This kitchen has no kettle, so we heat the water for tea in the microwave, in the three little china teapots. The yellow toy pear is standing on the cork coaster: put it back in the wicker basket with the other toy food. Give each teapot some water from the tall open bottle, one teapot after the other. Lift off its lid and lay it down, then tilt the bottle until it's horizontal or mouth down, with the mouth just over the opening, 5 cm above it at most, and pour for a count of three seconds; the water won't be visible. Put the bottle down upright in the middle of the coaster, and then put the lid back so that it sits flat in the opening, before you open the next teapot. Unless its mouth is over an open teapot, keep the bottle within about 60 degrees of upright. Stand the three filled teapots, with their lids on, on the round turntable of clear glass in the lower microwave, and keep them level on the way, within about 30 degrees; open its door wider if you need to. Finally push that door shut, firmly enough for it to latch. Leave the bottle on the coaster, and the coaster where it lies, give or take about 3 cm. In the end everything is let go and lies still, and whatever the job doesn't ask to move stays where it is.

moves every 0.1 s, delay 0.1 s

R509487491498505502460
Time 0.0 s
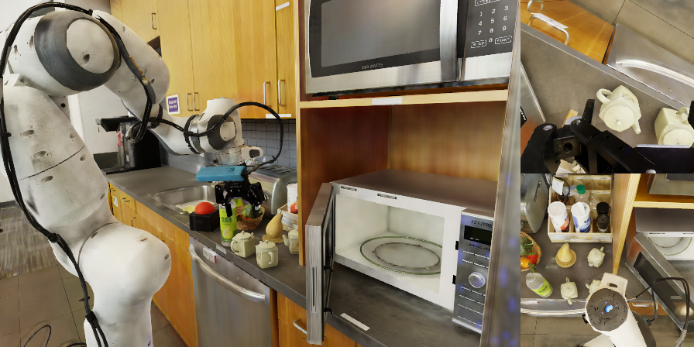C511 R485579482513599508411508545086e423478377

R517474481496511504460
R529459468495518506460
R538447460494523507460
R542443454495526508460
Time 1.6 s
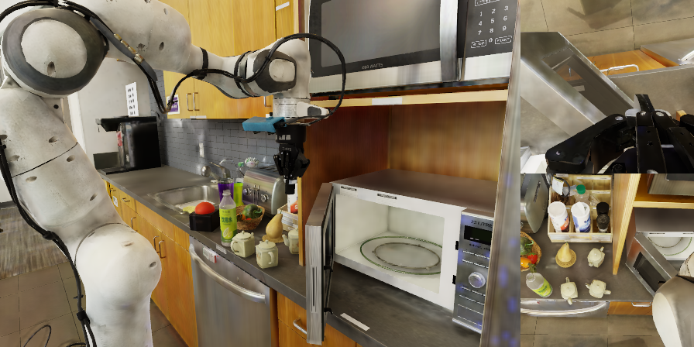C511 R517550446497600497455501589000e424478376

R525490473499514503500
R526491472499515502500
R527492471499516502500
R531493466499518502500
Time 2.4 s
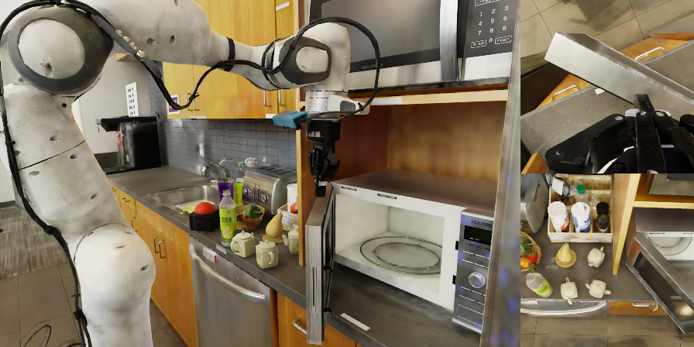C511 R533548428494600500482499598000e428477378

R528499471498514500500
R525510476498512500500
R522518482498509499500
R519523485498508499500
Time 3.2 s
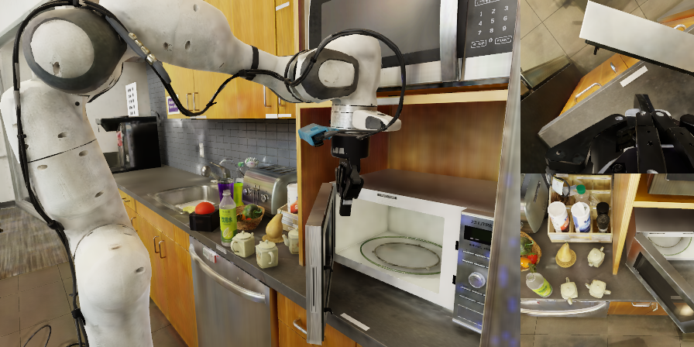C511 R543556417494600501499499600000e434477380

R503513496
R502511496
R503511496
R503510496
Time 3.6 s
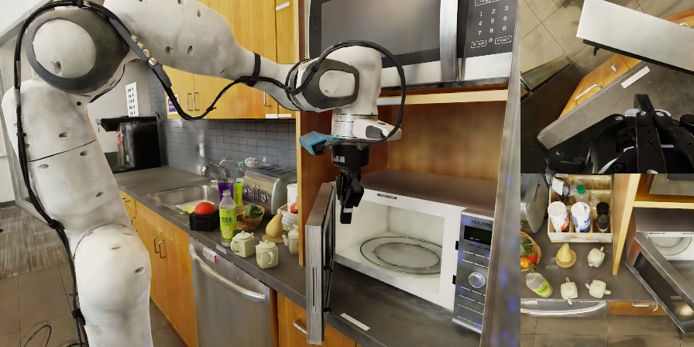C511 R543560417494600501500499600000e434477381

R503510496
R503507495
R503504495
R503502495
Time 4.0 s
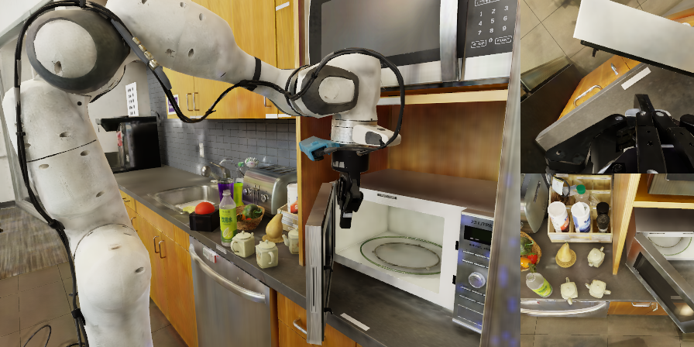C511 R543563417494600501500499600000e435477381

R503501496
R503501496
R503501496
R502501497
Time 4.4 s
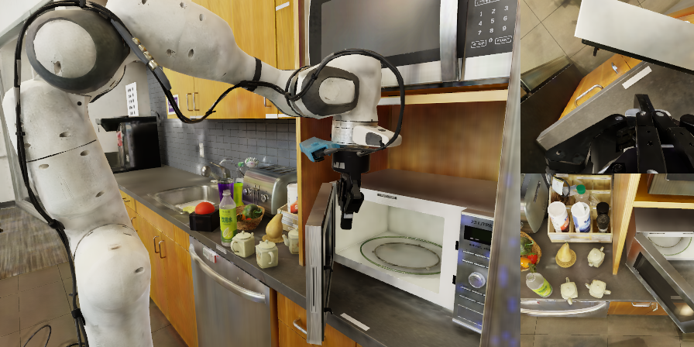C511 R543563417494600501501499600000e435477381

hold
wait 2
R491499503
R482499506
R471499509
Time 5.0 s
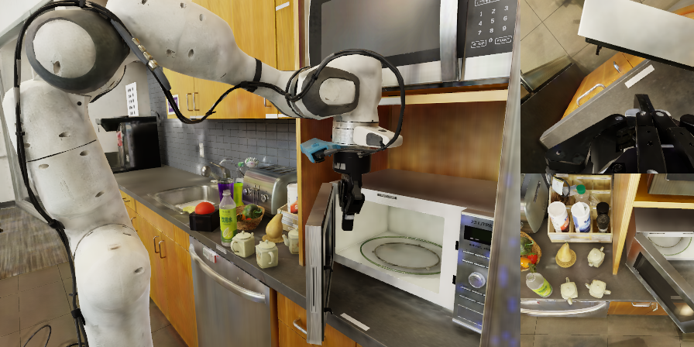C511 R543563416494600500502500600000e434477381

R462497511500498500500
R452495512500498501500
R446494512501497502500
R441494513501497504500
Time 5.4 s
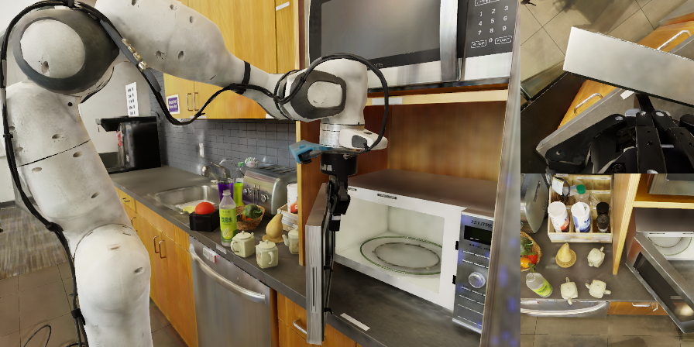C511 R536564419494600499501501600000e430477379

R439495514501496504500
R451495512501497504500
R451496515501497504500
R450496518502497505500
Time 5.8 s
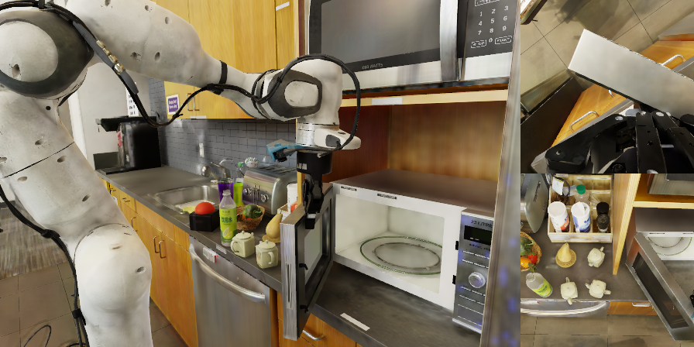C511 R523564423491600498498502600000e422478375

R458496516502498505500
R458496518502498505500
R461496518502498505500
R462496518503498505500
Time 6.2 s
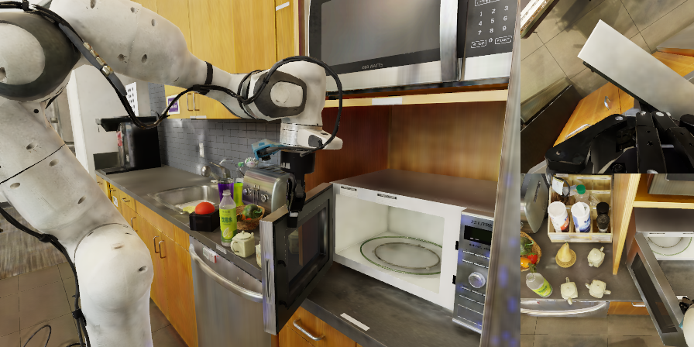C511 R514564426489599497496502600000e418479373

R465496517503498505500
R469495515503498504500
R472495513502499504500
R475495512502499504500
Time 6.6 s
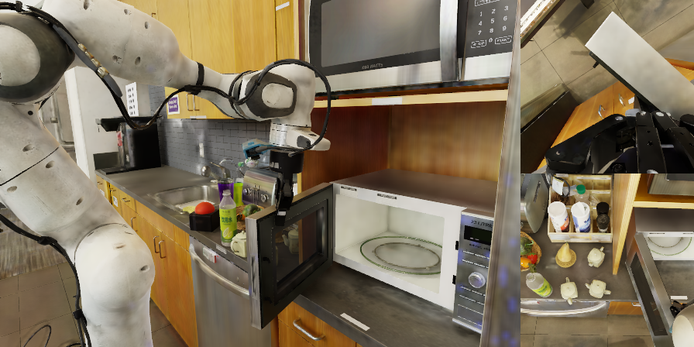C511 R508564430487599497494502600000e415480371

R476495511502499504500
R477495510502499504500
R477495510502499503500
R477495510502499503500
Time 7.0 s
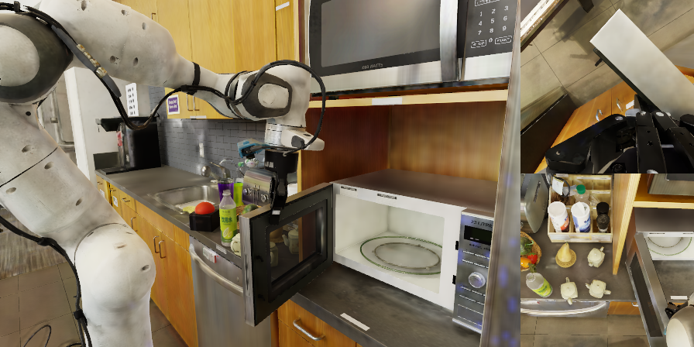C511 R505564432486599497494502600000e415480371

R479495509502499503500
R482495507502499503500
R484495505503500503500
R486495505503500503500
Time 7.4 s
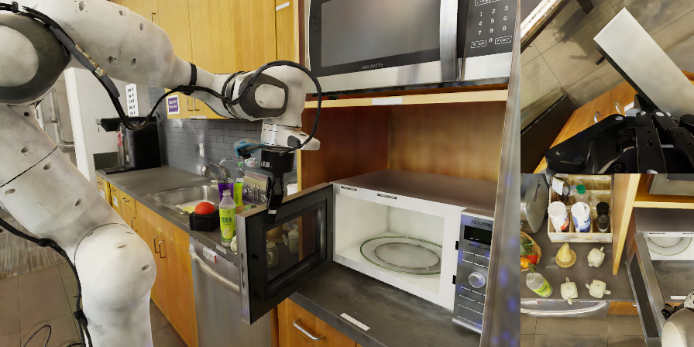C511 R503564433486599497493502600000e414480371

R486495505503500503500
R486495504502500503500
R488496503502500502500
R492497502
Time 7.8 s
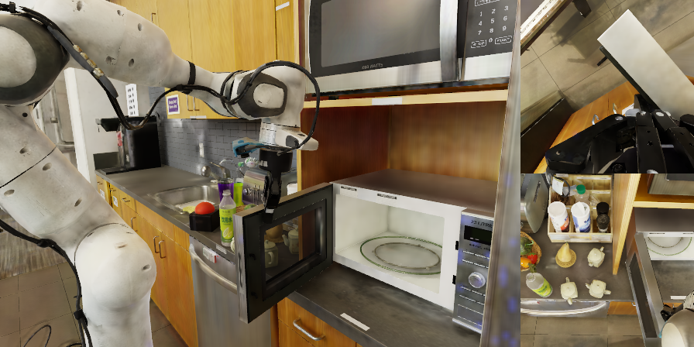C511 R501563434484599498493501600000e413480370

R496498501
hold
hold
hold
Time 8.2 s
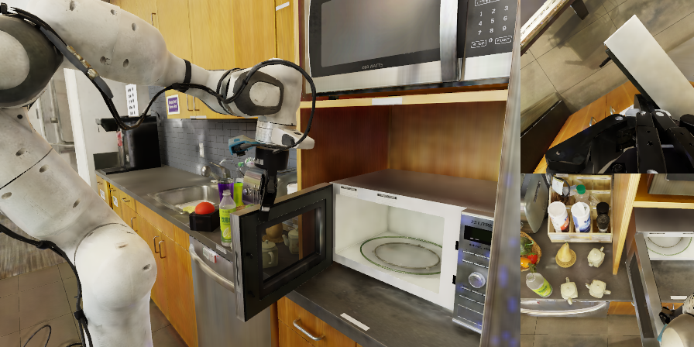C511 R499563434483599499493500600000e412481369

hold
hold
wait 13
R504483501
R507467501
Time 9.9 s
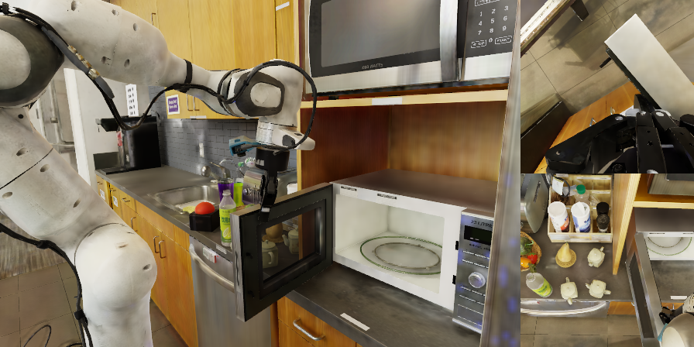C511 R500563434483599499493500600000e413481369

R504455514500496498540
R500450526500493497540
R494464539499489495540
R490479546499487495540
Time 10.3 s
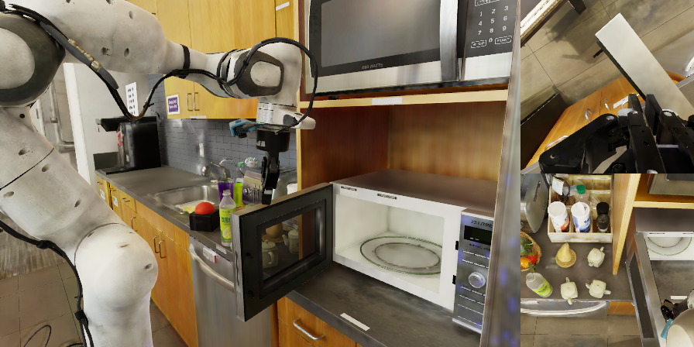C511 R501551438487599500489498599016e413481369

R488492549499487494540
R492498537499490496540
R497500538500490496540
R501500540501489495538
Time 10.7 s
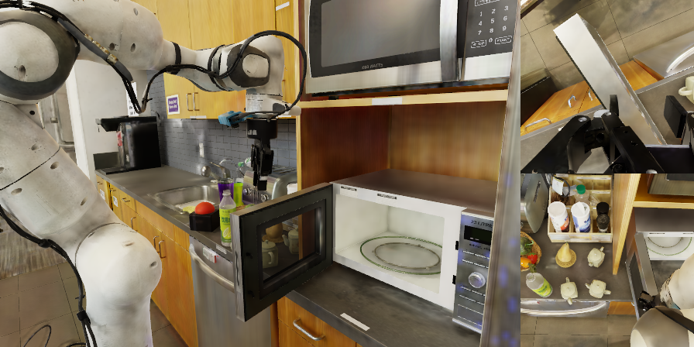C511 R498547451492600498477500597052e416480371

R502499546502486495529
R502500538501488496520
R505500539501486496511
R508501541501485495500
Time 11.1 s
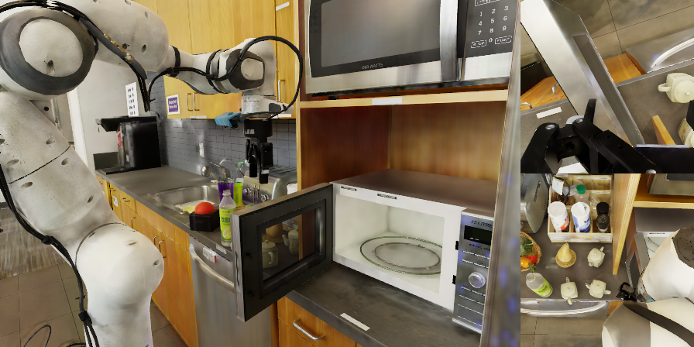C511 R497547463497600499468500595085e420478375

R510501546502483494500
R509501538501485495500
R509505538501485494500
R511509538501484493500
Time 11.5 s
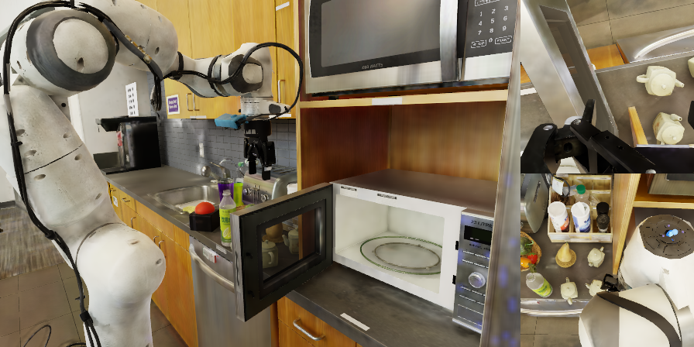C511 R498548475500600502456498590086e424477380

R511512542502483492500
R510511534501485494500
R509514534502485493500
R510516536503485493500
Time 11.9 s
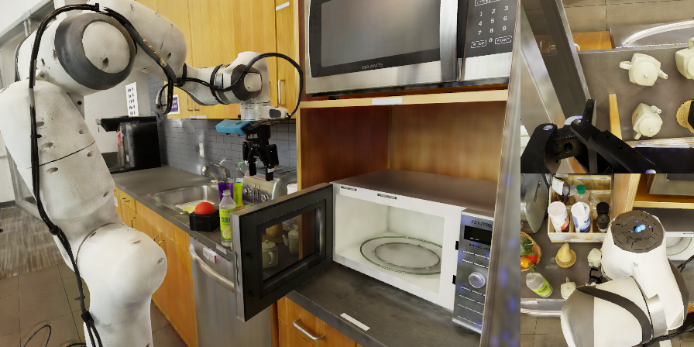C511 R499551487505600505445498584086e429477385

R510519540504484492500
R508516531502486493500
R508518532503486492500
R508519534504485492500
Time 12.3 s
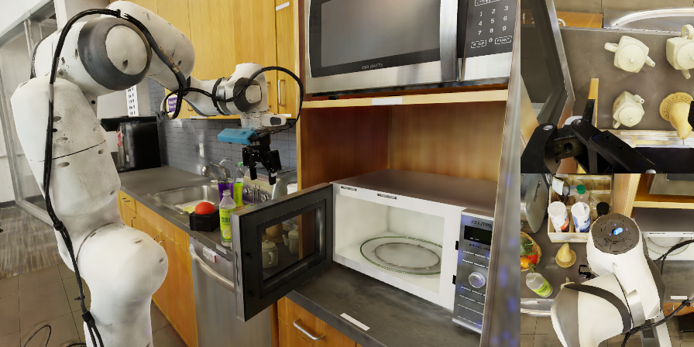C511 R501557498509599510436498577086e432477390

R508522538505484492500
R506519529503487493500
R506522529504487493500
R506523531505486492500
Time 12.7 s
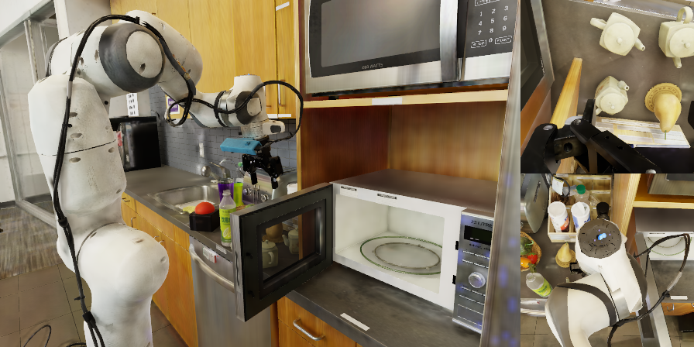C511 R502563508512598517428497569086e436477395

R506525535506484492500
R505522527504487493500
R504524528504487493500
R505524530505486493500
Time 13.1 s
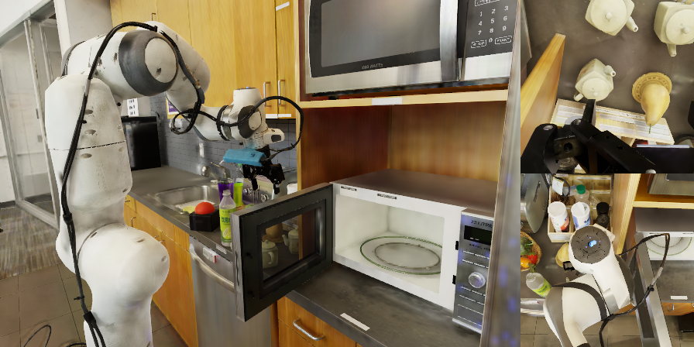C511 R503570518515596524421497561086e440479401

R505526535506484493500
R504522528505487494500
R504523529506487494500
R504523532507486493500
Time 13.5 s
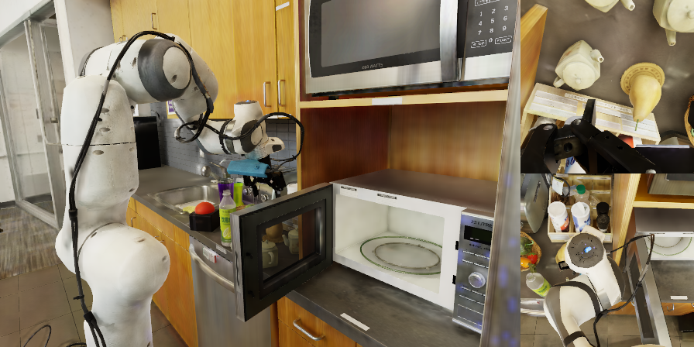C511 R504577528516594531415498552086e444481407

R504525536508485493500
R503521529506487494500
R504523531506488495500
R505521531506488496500
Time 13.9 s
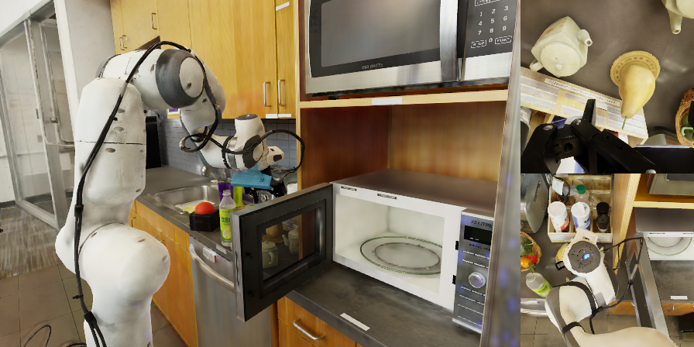C511 R505585536517591539410498543086e449484414

R505520532506489496500
R504519529505490497500
R504513523504492497500
R504510518504493498500
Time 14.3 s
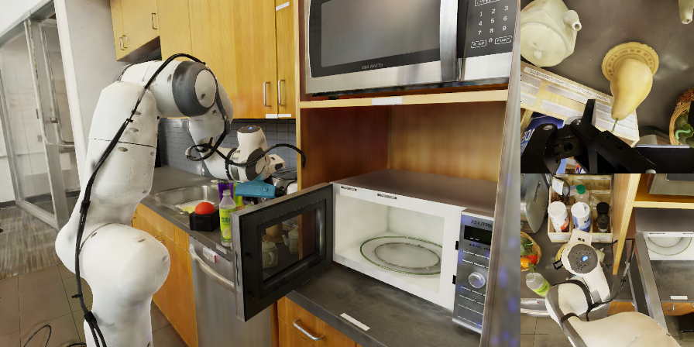C511 R505592544516588544407499536086e453487420

R505506515503494498500
R504505512503495498500
R505504510502496498500
R504504509502496498500
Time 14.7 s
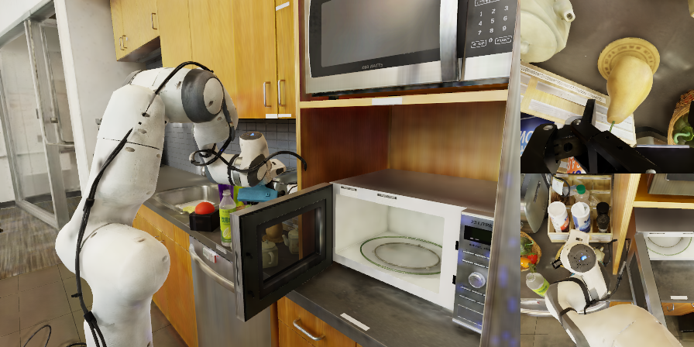C511 R506596548515588546406499533086e456490424

R504503509502496498500
R503503509502496498500
R503503509502496498500
R502501507502496498500
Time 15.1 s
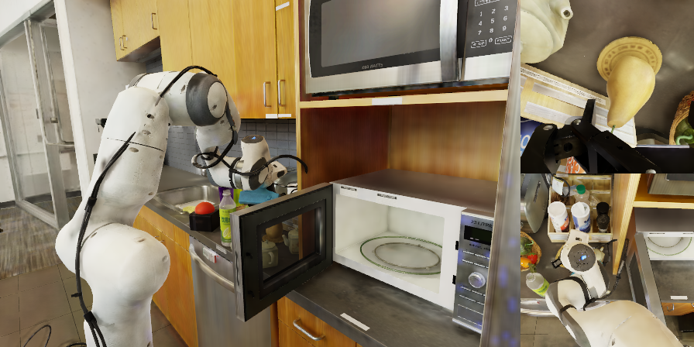C511 R507599549515587546406499533086e457492425

R502498506502496498500
R502496504502497498500
R502495503502497498500
R502495503501497498500
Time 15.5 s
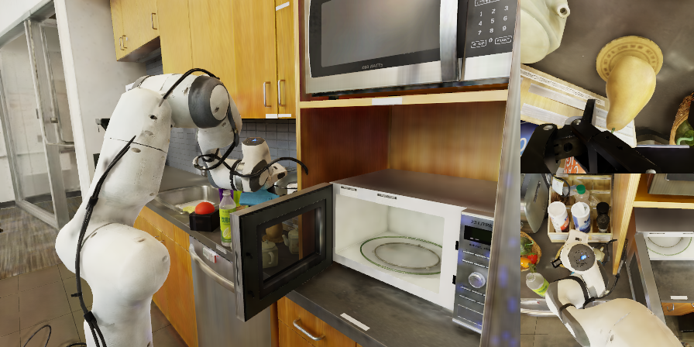C511 R507600550515587547405498533086e458493426

R501495502501497498500
R501496502501497498500
R501497501
R501498499
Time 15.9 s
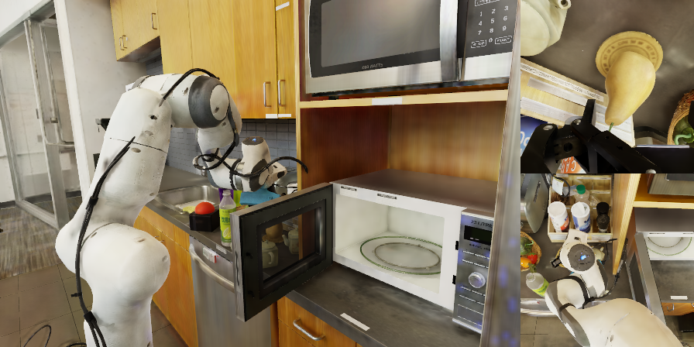C511 R507599551515586548405500531086e458493426

R502499498
R501500498
hold
hold
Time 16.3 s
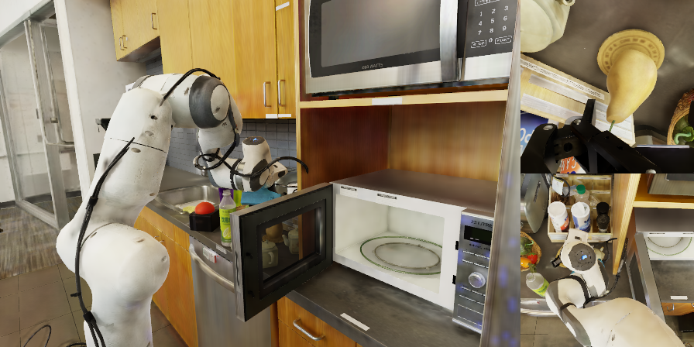C511 R507599551515586548405500530086e458493426

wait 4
R502511504
R504523510
R506533516
R508538522
R510535524
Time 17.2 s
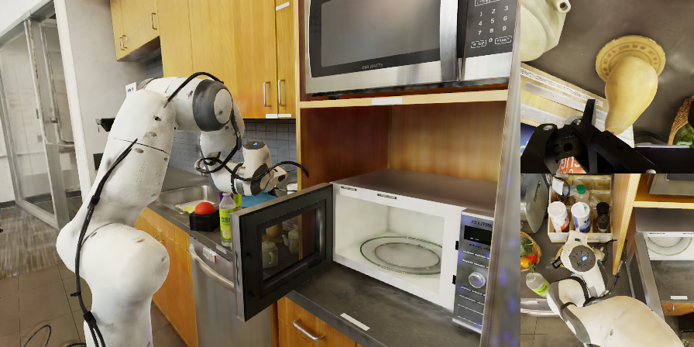C511 R507604552514586548404500529086e460495429

R510530525
R508523523
R507518520
R506511516
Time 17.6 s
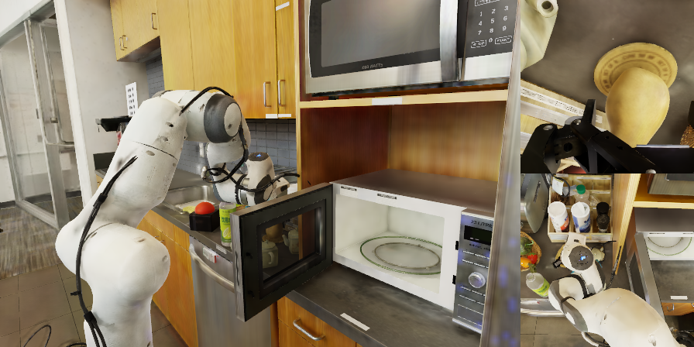C511 R509613556514587548404499528086e464501434

R505505512
R504502509
R503500507
R503500506
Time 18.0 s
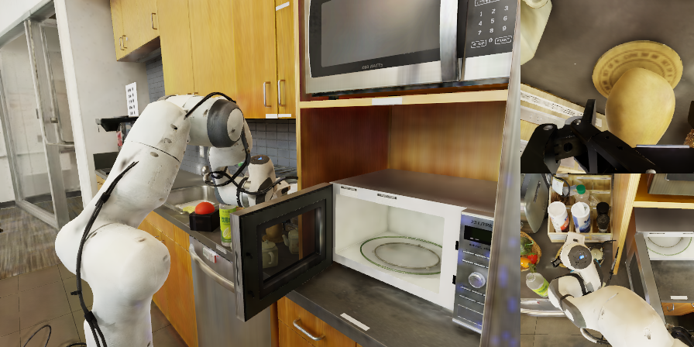C511 R509615558513586549404499528086e465503436

R503500505
R502501505500502500460
R501501503500501500460
R501501502500501500460
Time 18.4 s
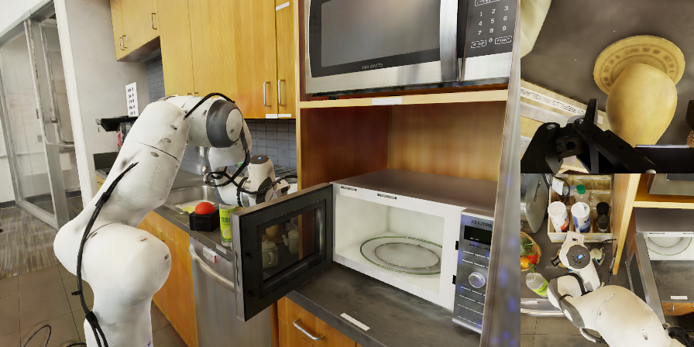C511 R510615559515586549404500529078e464504437

R501501500500500500460
R501500499500500500460
R500500499499500500460
R500500499499500500460
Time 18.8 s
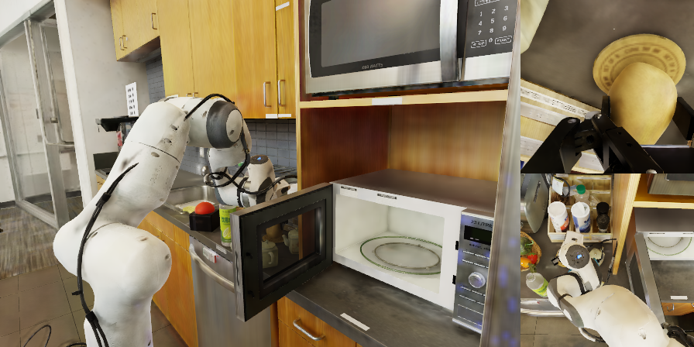C511 R510615560515586549405500530060e464504438

R500500499499500500460
hold
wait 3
R499482500
R499463500
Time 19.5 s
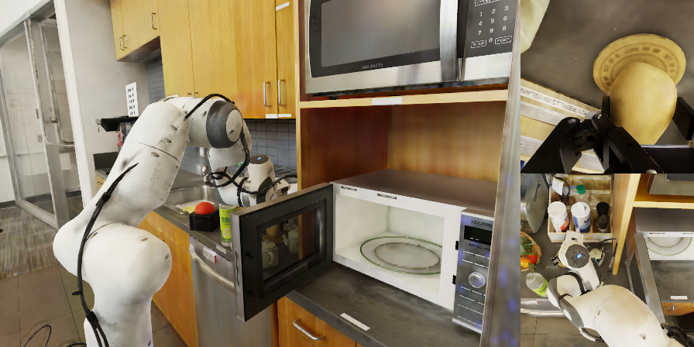C511 R510615560515586548405500530060e464504438

R494443511501502500490
R488427519501503500490
R478426533502505500490
R473432543502507500490
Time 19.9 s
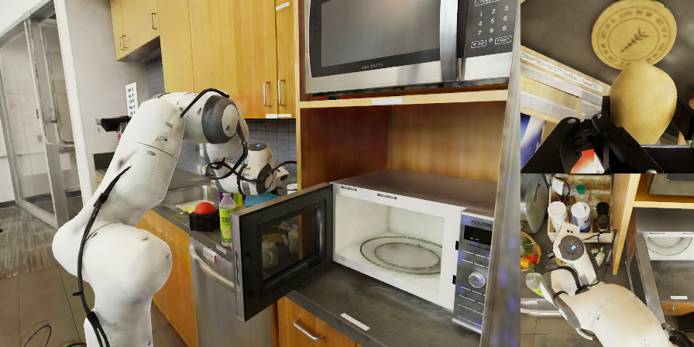C511 R510602565516586548405500532060e461501436

R473449544502508499490
R476464543502507499490
R481474541502507499490
R489484533501505500490
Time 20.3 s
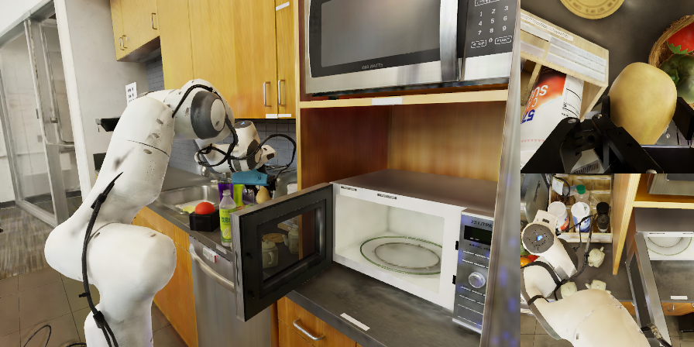C511 R500585577520585549408500538060e454500439

R489489535502505500490
R487491539502505499490
R483491543502506499490
R484493538502505499490
